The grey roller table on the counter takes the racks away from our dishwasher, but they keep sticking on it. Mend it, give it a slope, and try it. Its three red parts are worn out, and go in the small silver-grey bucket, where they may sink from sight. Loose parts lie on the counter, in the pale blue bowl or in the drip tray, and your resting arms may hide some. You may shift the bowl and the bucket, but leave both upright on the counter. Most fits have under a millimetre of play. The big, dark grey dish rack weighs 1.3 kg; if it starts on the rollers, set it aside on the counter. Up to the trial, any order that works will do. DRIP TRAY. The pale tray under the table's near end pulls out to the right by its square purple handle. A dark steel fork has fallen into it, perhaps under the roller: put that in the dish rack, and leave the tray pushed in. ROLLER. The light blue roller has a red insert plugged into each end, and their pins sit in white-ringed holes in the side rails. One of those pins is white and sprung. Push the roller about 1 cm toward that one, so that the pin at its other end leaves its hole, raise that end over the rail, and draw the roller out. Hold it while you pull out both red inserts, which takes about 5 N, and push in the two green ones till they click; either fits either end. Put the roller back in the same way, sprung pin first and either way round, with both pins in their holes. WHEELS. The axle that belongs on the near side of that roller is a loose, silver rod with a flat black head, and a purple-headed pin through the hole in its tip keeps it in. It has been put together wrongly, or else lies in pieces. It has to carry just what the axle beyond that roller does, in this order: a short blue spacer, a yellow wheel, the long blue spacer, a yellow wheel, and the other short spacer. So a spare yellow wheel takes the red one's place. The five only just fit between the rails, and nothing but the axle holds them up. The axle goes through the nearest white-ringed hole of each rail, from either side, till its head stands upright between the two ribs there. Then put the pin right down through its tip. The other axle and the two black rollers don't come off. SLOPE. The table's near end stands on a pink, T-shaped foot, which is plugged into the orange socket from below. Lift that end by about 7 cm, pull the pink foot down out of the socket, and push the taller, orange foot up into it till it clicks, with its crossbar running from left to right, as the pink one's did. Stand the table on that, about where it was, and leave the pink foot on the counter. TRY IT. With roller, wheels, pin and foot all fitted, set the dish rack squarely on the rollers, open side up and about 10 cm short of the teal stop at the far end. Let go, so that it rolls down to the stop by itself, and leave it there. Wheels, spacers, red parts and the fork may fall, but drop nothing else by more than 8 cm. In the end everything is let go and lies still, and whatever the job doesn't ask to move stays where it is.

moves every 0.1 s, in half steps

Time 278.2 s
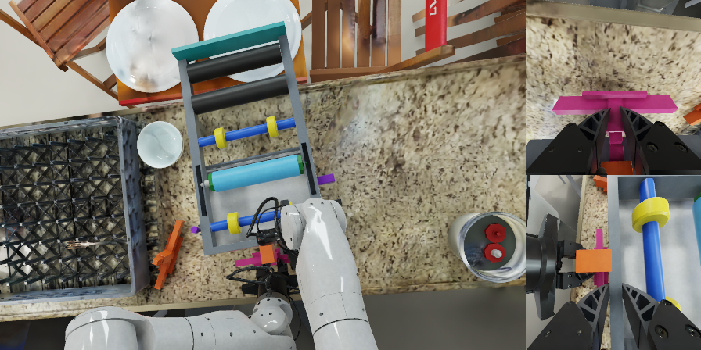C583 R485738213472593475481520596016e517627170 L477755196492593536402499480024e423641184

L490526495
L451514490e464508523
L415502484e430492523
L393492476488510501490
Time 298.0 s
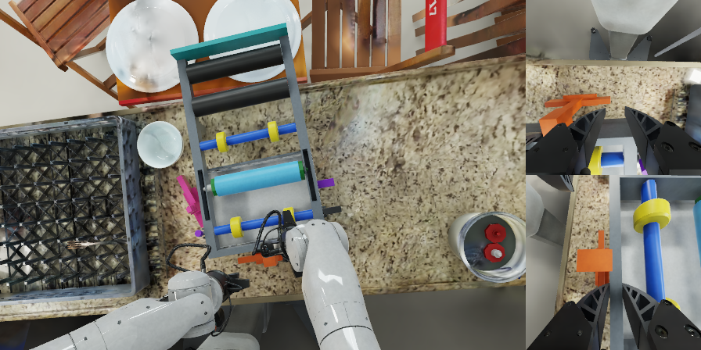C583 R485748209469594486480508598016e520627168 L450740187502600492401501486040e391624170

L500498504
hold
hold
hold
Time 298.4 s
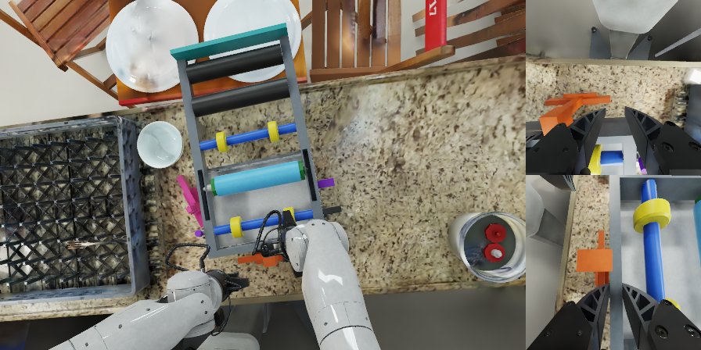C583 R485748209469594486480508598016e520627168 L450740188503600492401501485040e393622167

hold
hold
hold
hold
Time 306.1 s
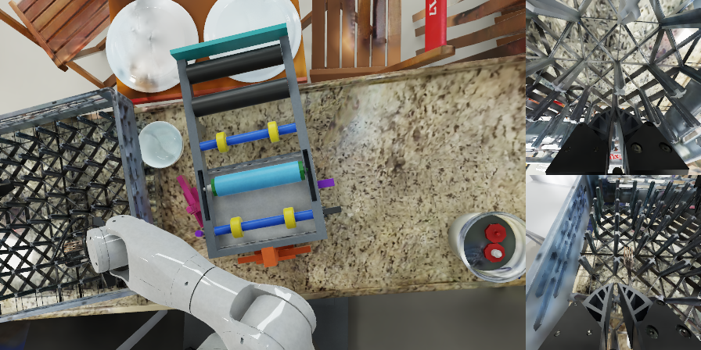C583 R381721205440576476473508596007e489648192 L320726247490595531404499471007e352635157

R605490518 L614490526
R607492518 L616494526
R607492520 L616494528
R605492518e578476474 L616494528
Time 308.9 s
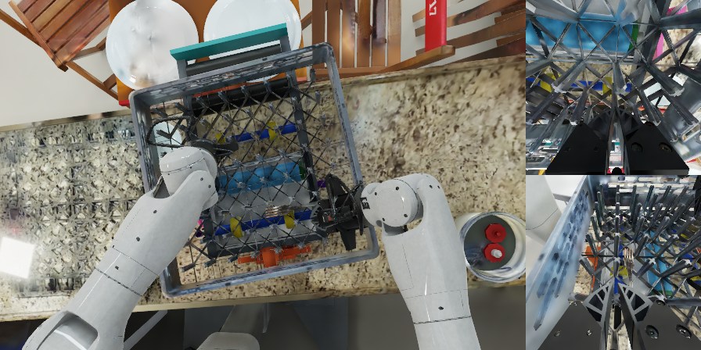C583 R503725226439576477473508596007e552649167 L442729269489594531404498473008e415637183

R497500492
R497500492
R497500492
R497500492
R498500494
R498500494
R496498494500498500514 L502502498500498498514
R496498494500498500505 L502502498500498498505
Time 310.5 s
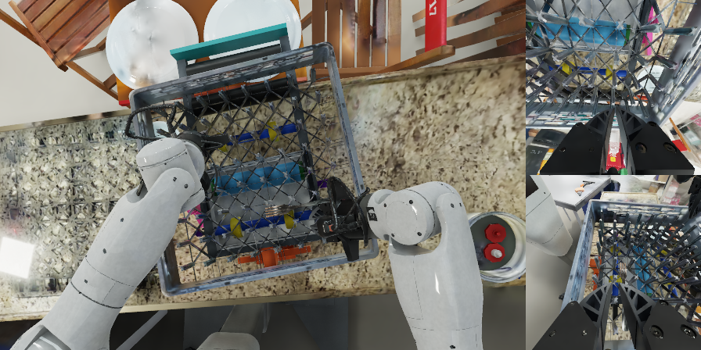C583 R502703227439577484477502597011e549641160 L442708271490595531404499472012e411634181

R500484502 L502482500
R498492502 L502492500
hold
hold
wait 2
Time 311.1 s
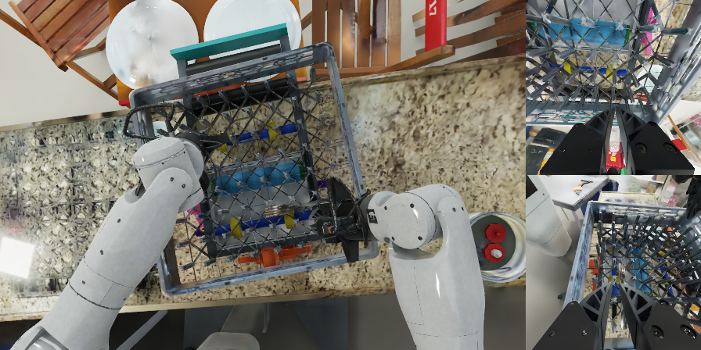C583 R502701227439578485478501597011e549640159 L442706271490595531404499472012e411634181

hold
hold
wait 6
L498516498500500500512
L498534496500500500512
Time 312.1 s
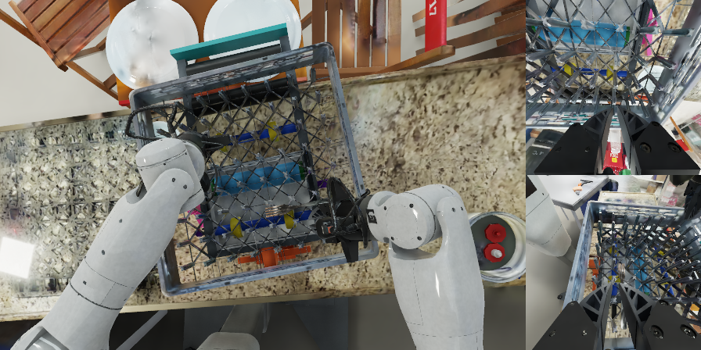C583 R502701227439578485478501597011e549640159 L443708270491595531404499473020e411634182

L496564498500498502507
L496586498
L496588494
L496574496
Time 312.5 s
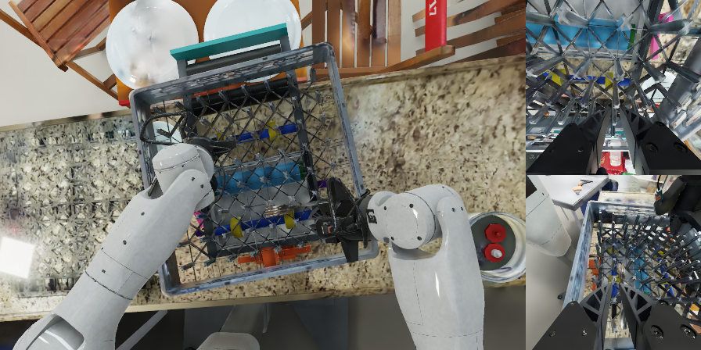C583 R502701227439578485478501597011e549640159 L443723270490595531404499472023e412636183

L496554498e491516515
L496542498e489512515
L498522500
L498508502
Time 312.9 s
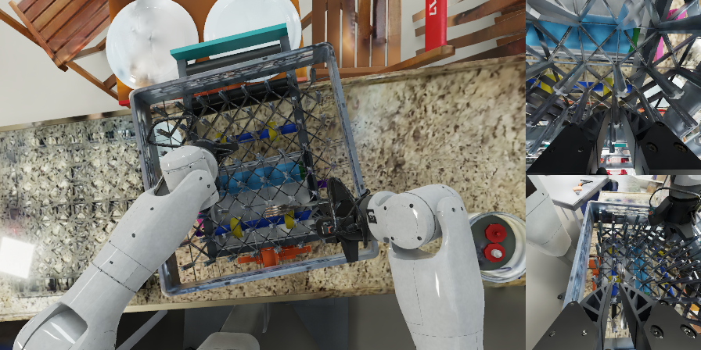C583 R502701227439578485478501597011e549640159 L442730269489595530404498472023e411638186

hold
hold
hold
hold
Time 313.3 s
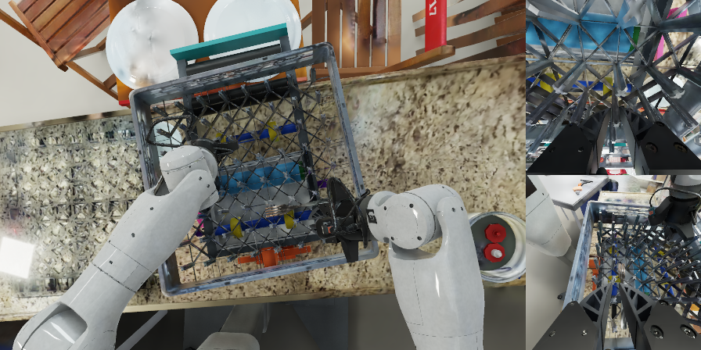C583 R502701227439578485478501597011e549640159 L442730269490595531404498472023e411638186

hold
L500500500500500500476
L500500500500500500476
L500500500500500500490
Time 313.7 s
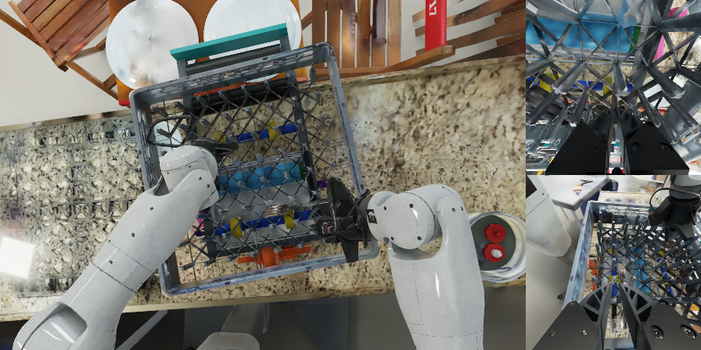C583 R502701227439578485478501597011e549640159 L442730269490595531404498472008e411638186

L500500500500500500493
L500500500500500500493
L500500500500500500493
L500500506
L499502514
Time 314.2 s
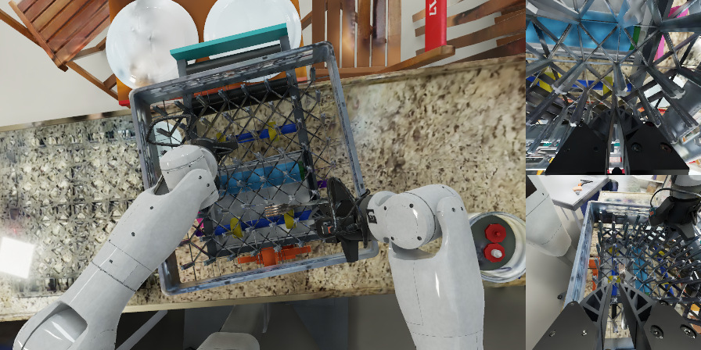C583 R502701227439578485478501597011e549640159 L442730270489595531404499472008e411639186

L497502516
L497502516
L499502514
L499502512
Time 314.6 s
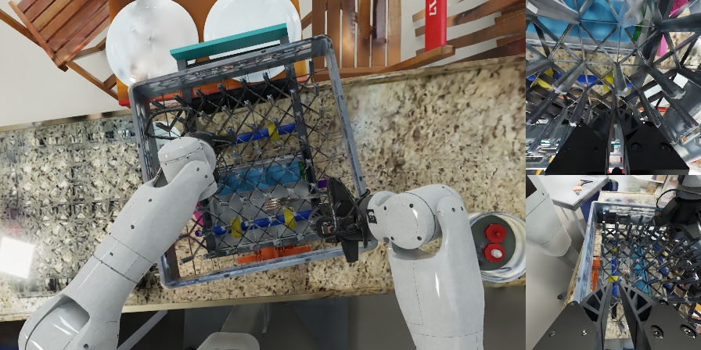C583 R502701227439578485478501597011e549640159 L441730274490595531404499471008e411641188

L500502506
hold
hold
hold
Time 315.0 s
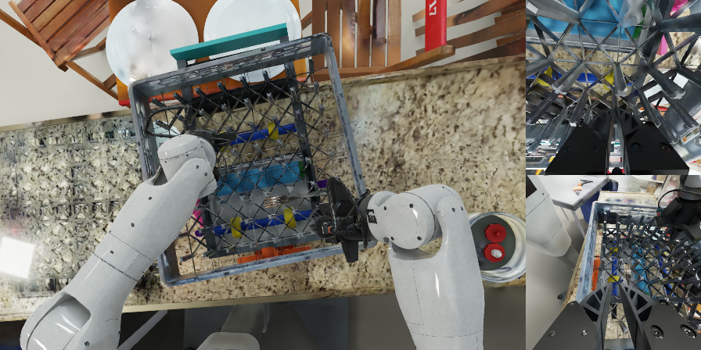C583 R502701227439578485478501597011e549640159 L441730274490594531404499471008e411642188

hold
L503500490
L503500484
L503500482
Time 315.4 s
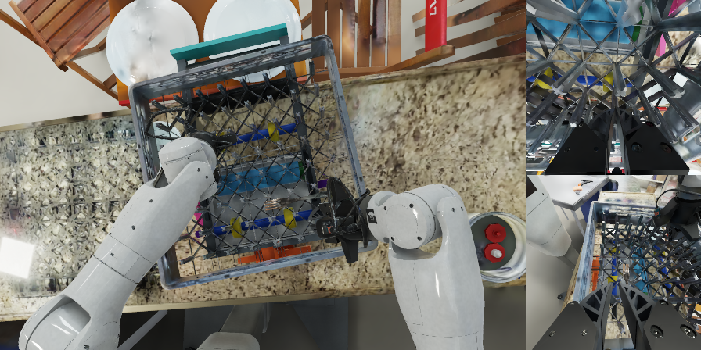C583 R502701227439578485478501597011e549640159 L442730273489595531404498472008e411641188

L503500484
L503500490
L500500496
hold
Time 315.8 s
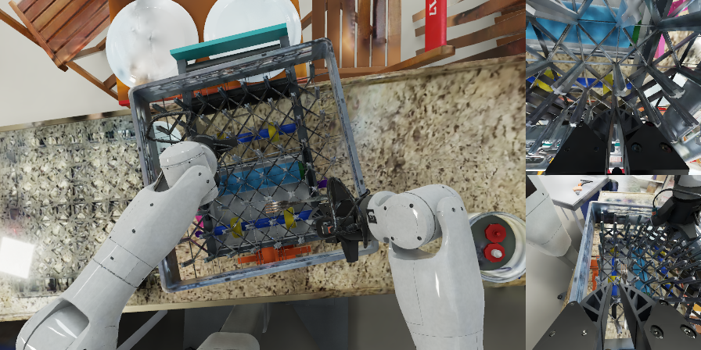C583 R502701227439578485478501597011e549640159 L442730271489595531404498472008e411639187

hold
L500500498500500498514
L500500498500500498509
L500484500500500500505
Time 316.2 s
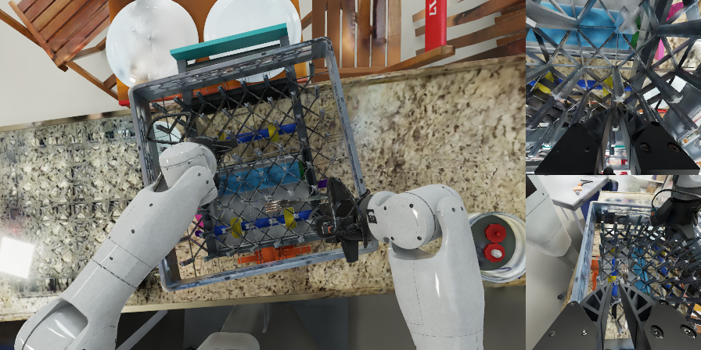C583 R502701227439578485478501597011e549640159 L442730271490595530404498472016e411639186

L502466506
L501436508
L499414508
L499408512
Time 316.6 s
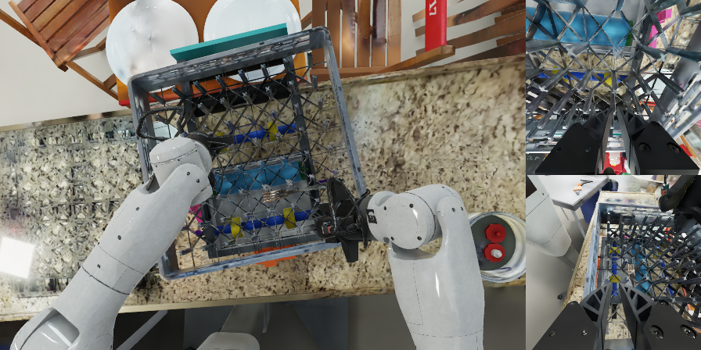C583 R502701227439578485478501597011e549640159 L442717271489595530404498472016e410637185

L499418510
L499442508
L502462506
L500482502
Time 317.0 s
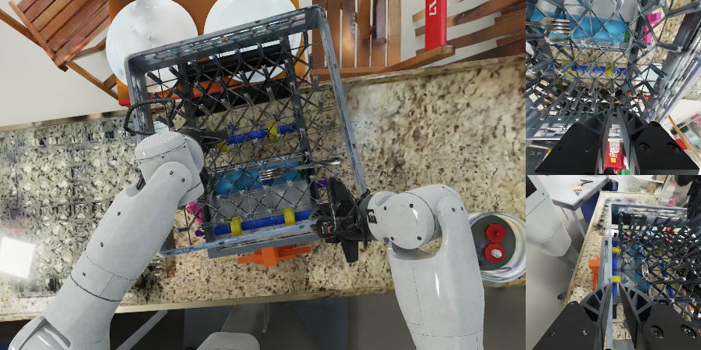C583 R502701227439578485478501597011e549640159 L442707273490595531404499472016e410636184

L500494500
hold
hold
hold
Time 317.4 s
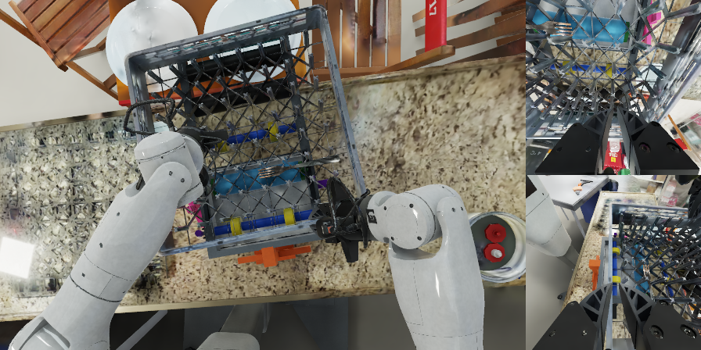C583 R502701227439578485478501597011e549640159 L442707273490595531404499472016e410636184

hold
hold
hold
hold
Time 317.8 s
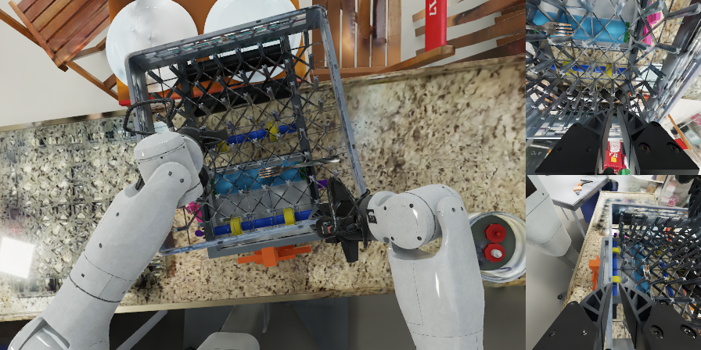C583 R502701227439578485478501597011e549640159 L442707273490595531404499472016e410636184

hold
hold
hold
hold
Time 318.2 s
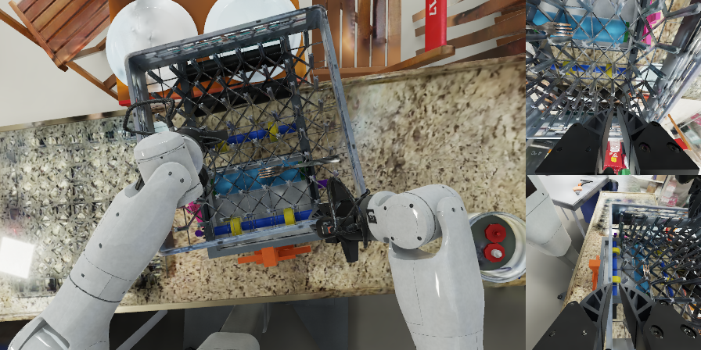C583 R502701227439578485478501597011e549640159 L442707273490595531404499472016e410636184

done
